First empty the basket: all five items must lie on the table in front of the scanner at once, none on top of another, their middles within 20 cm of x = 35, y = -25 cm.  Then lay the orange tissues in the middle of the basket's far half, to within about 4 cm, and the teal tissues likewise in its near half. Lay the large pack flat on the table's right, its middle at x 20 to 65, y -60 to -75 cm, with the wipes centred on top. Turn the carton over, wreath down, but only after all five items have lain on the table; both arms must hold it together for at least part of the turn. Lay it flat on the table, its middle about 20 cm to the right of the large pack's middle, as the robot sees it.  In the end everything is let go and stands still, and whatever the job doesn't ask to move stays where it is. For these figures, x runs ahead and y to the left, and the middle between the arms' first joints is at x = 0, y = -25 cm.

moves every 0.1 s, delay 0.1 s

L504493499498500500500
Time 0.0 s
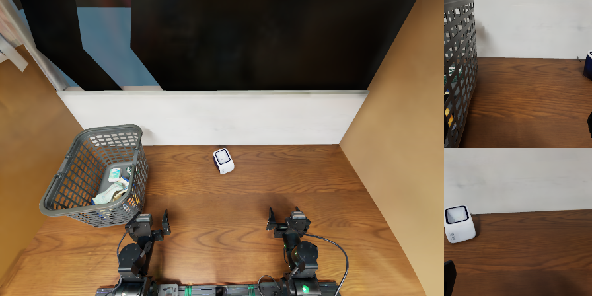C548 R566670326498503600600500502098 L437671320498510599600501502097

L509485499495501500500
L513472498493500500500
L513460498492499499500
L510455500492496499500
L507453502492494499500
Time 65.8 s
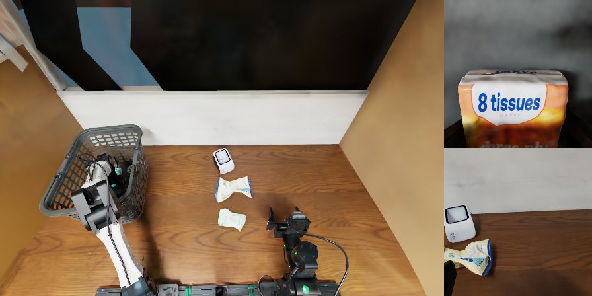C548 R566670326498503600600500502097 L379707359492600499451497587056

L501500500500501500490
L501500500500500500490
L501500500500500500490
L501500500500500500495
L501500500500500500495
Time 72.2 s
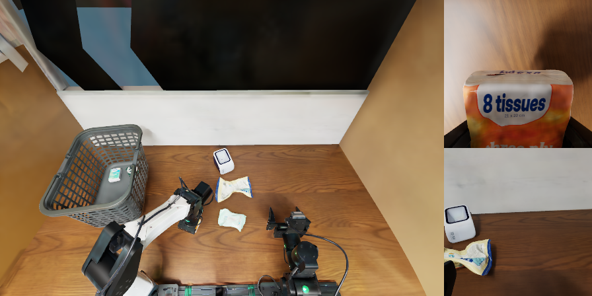C548 R566670326498503600600500502097 L473698319492599508532495595052

L506520498497499498500
L506518501499498497500
L505520500499498498500
L503515499
L503511500
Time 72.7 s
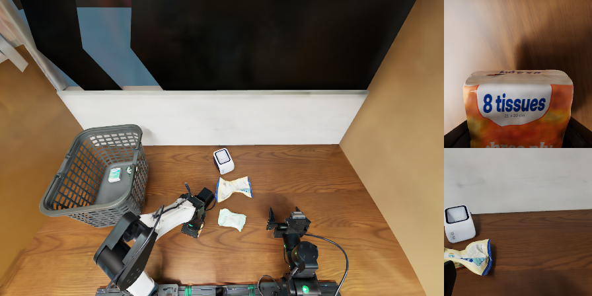C548 R566670326498503600600500502097 L474707318492600506532497595052

L503509502500498498500
L503509502
L503509501
L503507501
L503507502
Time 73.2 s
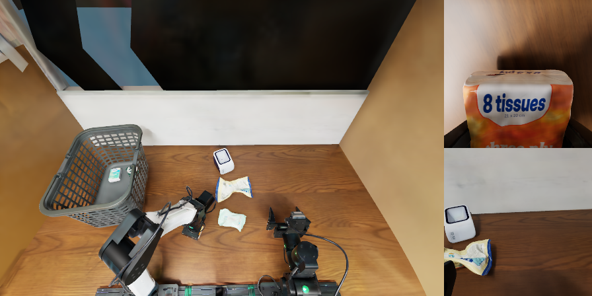C548 R566670326498503600600500502097 L474712318492600506532497595052

L503507502
L503505502
L503502501499498498527
L503500502499498498527
L503500502499498498515
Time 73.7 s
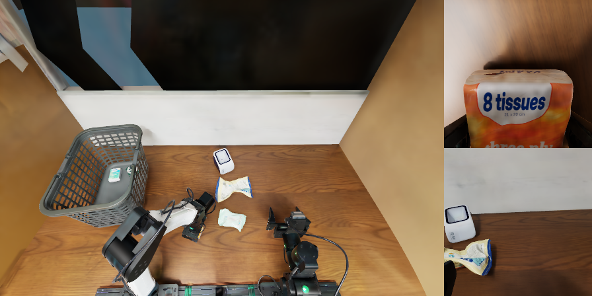C548 R566670326498503600600500502097 L474714318492600506532497595077

L503500502
L503499502
L503499502
L503499503
L504499502
L504499502
L504499502
L503499502
L503499502
L504499502
L504499502
L504490502
L504481502
L503468502
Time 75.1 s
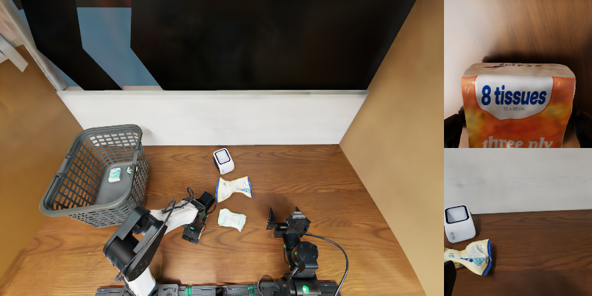C548 R566670326498503600600500502097 L475713318494600503531499595078

L503458504504501500500
L501450508507501499500
L499448510508502499500
L492450510508503501500
L487451511509504502500
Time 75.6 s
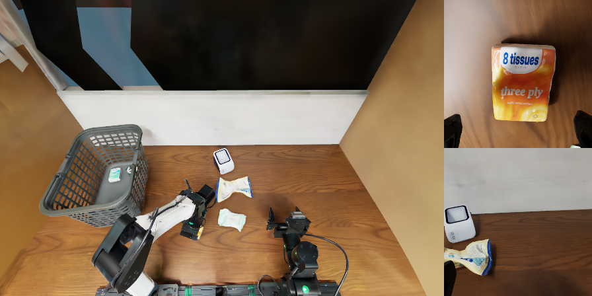C548 R566670326498503600600500502097 L476697317494600502530500595078

L482452513510506504500
L477452516510506505500
L473453517511506505500
L471454517511507506500
L469453515511508507500
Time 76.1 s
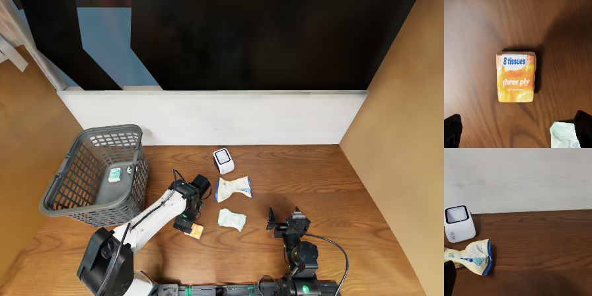C548 R566670326498503600600500502097 L470681320492599509534495594078

L469453515511508507500
L468454514511508507500
L467455514511508508500
L466455513511508509500
L465455512511508509500
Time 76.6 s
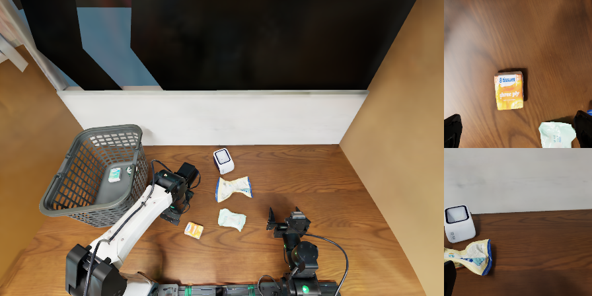C548 R566670326498503600600500502097 L461667325488598518540488591078

L464454512511508509500
L463454511511508509500
L463455510510508510500
L463456508510509511500
L462457508509509511500
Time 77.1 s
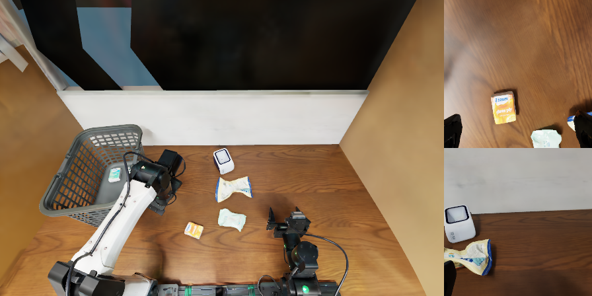C548 R566670326498503600600500502097 L450652330485595528546482587078

L461457507509508511500
L459459507508508511500
L458462507507508511500
L456468507505508511500
L456474509504509511500
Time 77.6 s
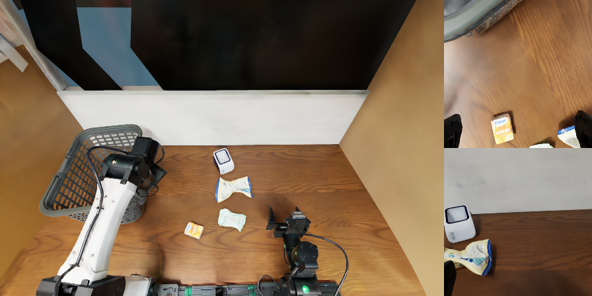C548 R566670326498503600600500502097 L436638334480590539552476582078

L456483511502509510500
L457488513502510509500
L458493514502510509500
L459496514502510508500
L460500513501510507500
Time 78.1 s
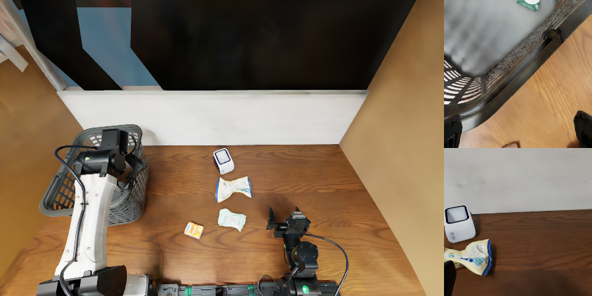C548 R566670326498503600600500502097 L419636340476586544557476578078

L461504512500510507500
L462509513499510507500
L463513512499510506500
L465520511498510506500
L467524511497510506500
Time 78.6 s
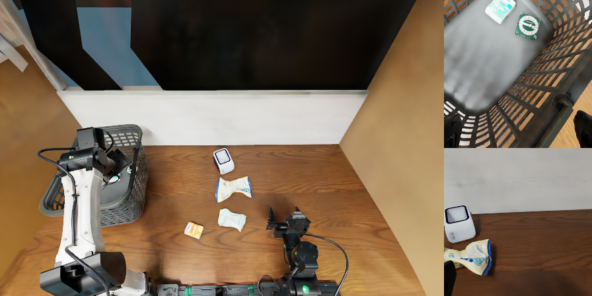C548 R566670326498503600600500502097 L402639348474583549564476573078

L470527511496510506500
L471528512496510506500
L472531512496509506500
L473532511497509506500
L476534510497508506500
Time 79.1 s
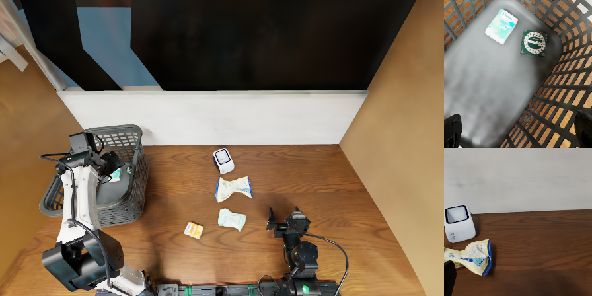C548 R566670326498503600600500502097 L390650355475582552571480567078

L477535510496508506500
L478536510496508507500
L478536510496508507500
L479537509496508507500
L479537510496507507500
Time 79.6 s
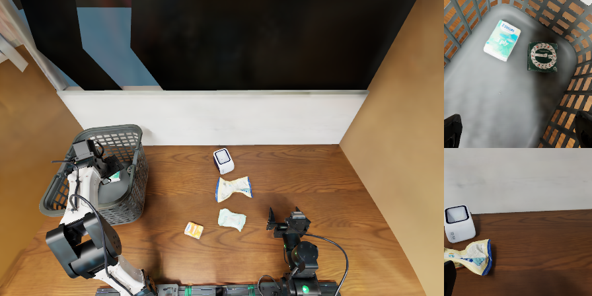C548 R566670326498503600600500502097 L382664363474580554578484561078

L479538509496507507500
L480538509496507507500
L480539508496507507500
L480539509496507508500
L481537507496506507500
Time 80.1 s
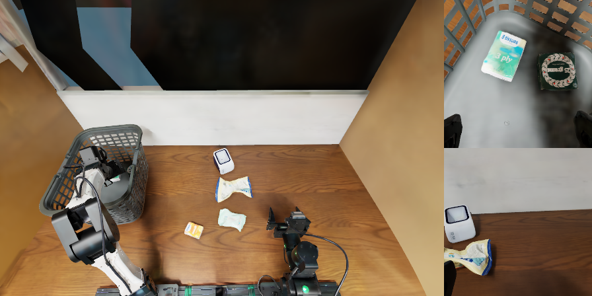C548 R566670326498503600600500502097 L374679371472578556583490554078

L483533504496506507500
L485527502497505506500
L489517498497504505500
L491514497497503504500
L491513498498502504500
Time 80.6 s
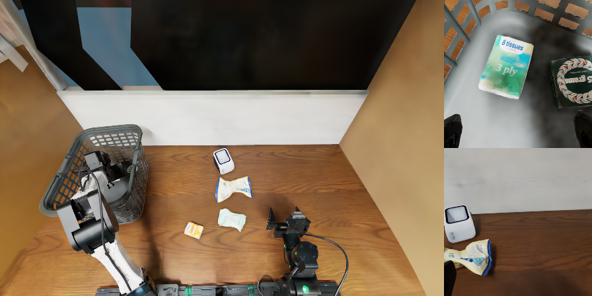C548 R566670326498503600600500502097 L371688375472577557587495550078

L490514498498502504500
L490515496497502503500
L491514495497502503500
L490511496498502503500
L491510497498502504500
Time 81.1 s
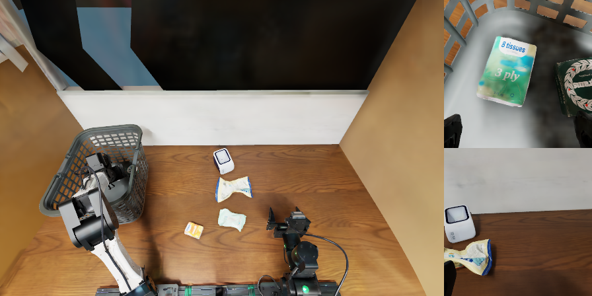C548 R566670326498503600600500502097 L369692376472577557588496548078

L491510497498501504500
L492508496498501503500
L493505495498501503500
L493503494498500503500
L493502494498500503500
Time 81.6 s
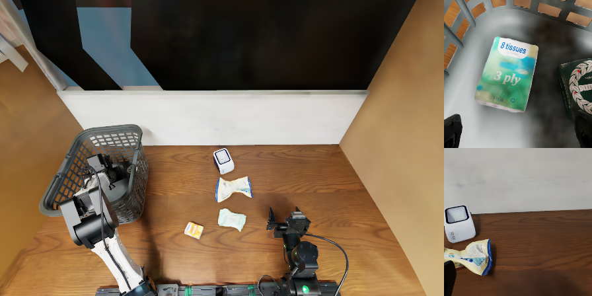C548 R566670326498503600600500502097 L368694377472577558588497547078

L493502494498500502500
L493502494498500502500
L494502495
L497502496
L499502497
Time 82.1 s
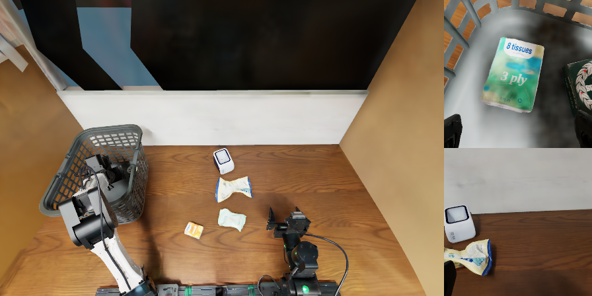C548 R566670326498503600600500502097 L367694376471577557589499546078

L500502498
L500502498
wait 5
L497503502495504502495
L495506504490509503495
L490507510487513505500
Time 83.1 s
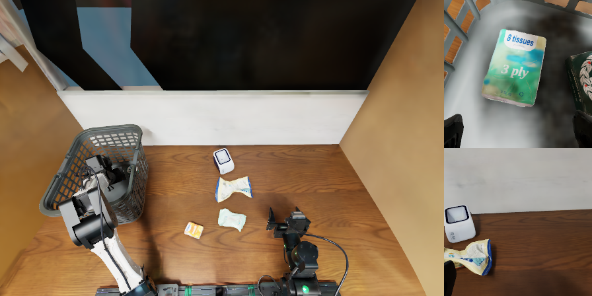C548 R566670326498503600600500502097 L367698374474581552590501544073

L486502517489516508500
L485501520493513508500
L487502518497510507500
L490504515499506505500
L492502512500504503500
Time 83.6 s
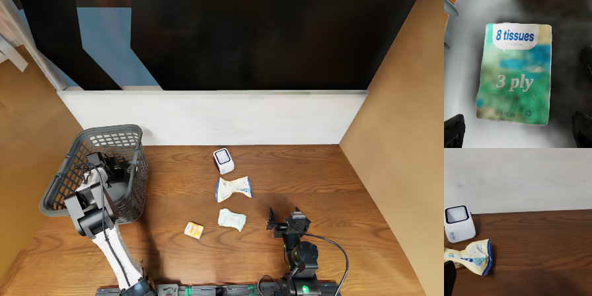C548 R566670326498503600600500502097 L363704378477587544595510530073

L493499512501503502500
L494497512502502502500
L494496512
L494496511
L494497511
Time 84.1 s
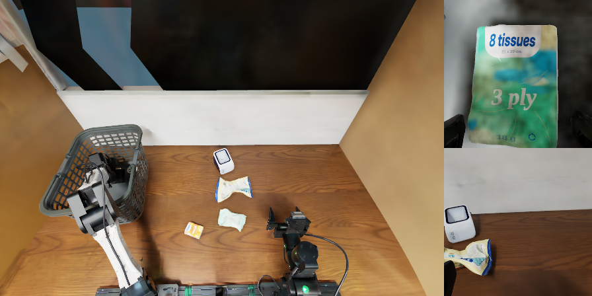C548 R566670326498503600600500502097 L362707380477587544595512528073

L495500510
L496500509502500501495
L496500508501500501495
L497499507501500501490
L497499506501500501490
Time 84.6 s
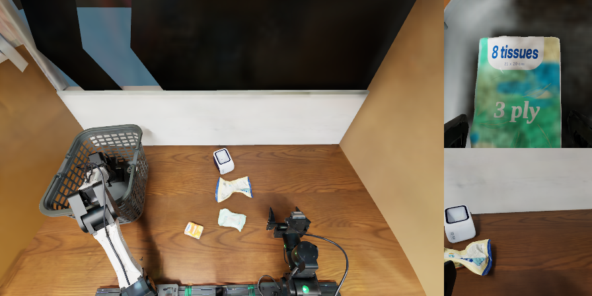C548 R566670326498503600600500502097 L361707382476586545595512527065

L498499505501500501490
L498499505501500501490
L498499504501500501490
L499498503501500500490
L500498503501500500490
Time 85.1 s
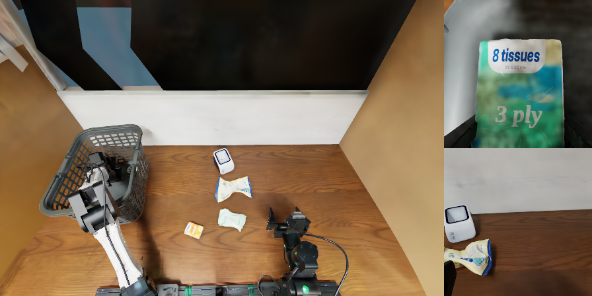C548 R566670326498503600600500502097 L361707382476586545595512528049

L500498502501500500490
L500498502500501500495
L500499501500501500495
L501498501500500500495
L501498500500500500505
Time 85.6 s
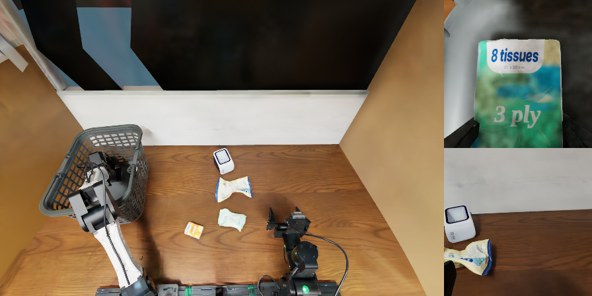C548 R566670326498503600600500502097 L360707383476586545595512528048

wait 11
L501490500
L500482500
L504468500
L506456502503501502500
L510445502505501502500
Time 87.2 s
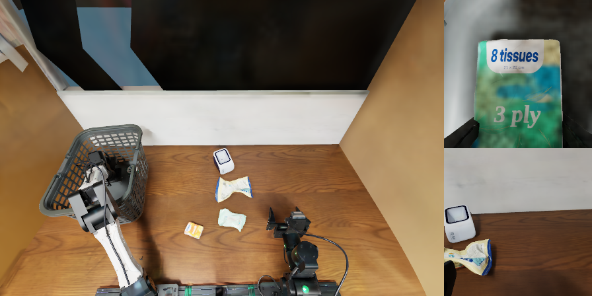C548 R566670326498503600600500502097 L362706380479589540596511527048

L511435503507501503500
L515431503508501504500
L518433502508501503500
L519438498507501502500
L519443496507501501500
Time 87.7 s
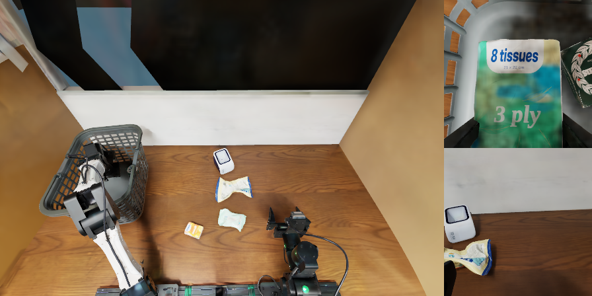C548 R566670326498503600600500502097 L368688378479588542596511525048

L519444495507501501500
L521445494507501501500
L523446494507501501500
L523446494508501501500
L523447492508501500500
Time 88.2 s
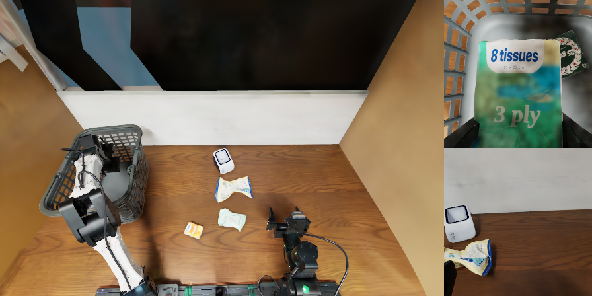C548 R566670326498503600600500502097 L376672374479587544597511523048

L523448491508500500500
L524448491508501500500
L525448492508501500500
L526447492508501500500
L526447492509501500500
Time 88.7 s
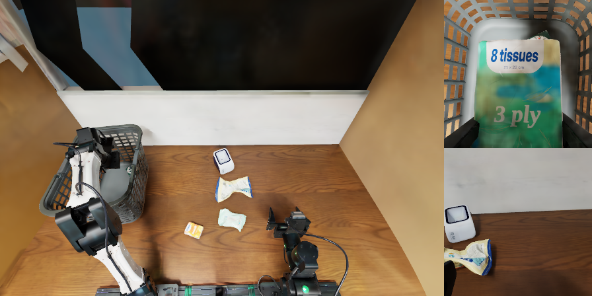C548 R566670326498503600600500502097 L384657369480586546597510522048

L528449491509501500500
L529451490509501500500
L531453490509501500500
L532455489508501500500
L535460489508501500500
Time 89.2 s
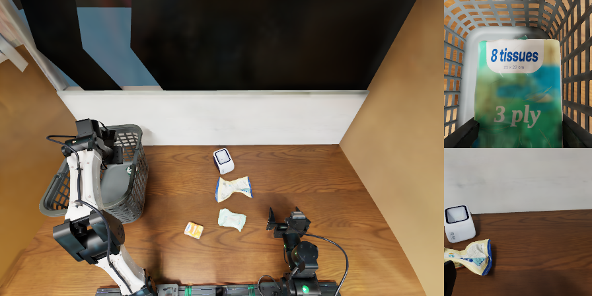C548 R566670326498503600600500502097 L396643365482584551598509519048

L536464489507501500500
L539472488506501500500
L540478488505500500500
L541485487504500499500
L540494486
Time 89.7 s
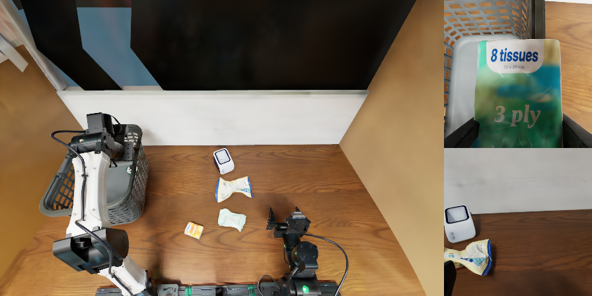C548 R566670326498503600600500502097 L413633362484581557599509514048

L539502486501499498500
L538506486
L537510486501499499500
L535510488502498499500
L532516487501498498500
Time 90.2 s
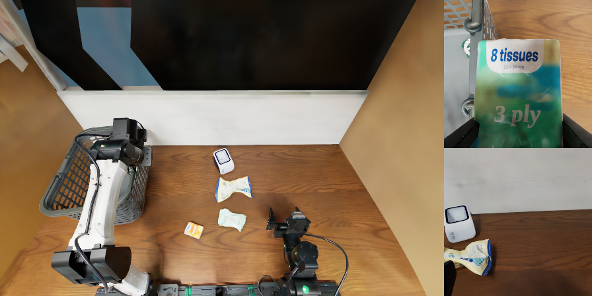C548 R566670326498503600600500502097 L430636358487582556599509509048

L529521488501498498500
L525527487501498498500
L522530487500498498500
L519532486500498498500
L518532487500498497500
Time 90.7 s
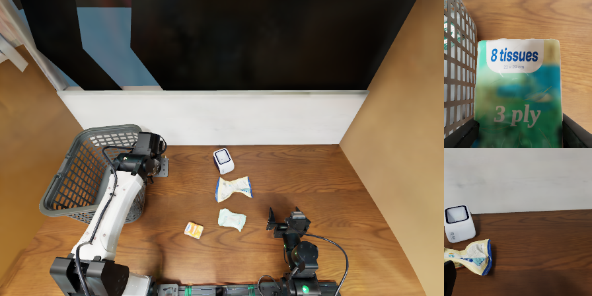C548 R566670326498503600600500502097 L442648353490583554599508507048

L517534486500498497500
L517535486500499497500
L516536486
L515536486500499498500
L514536486499499498500
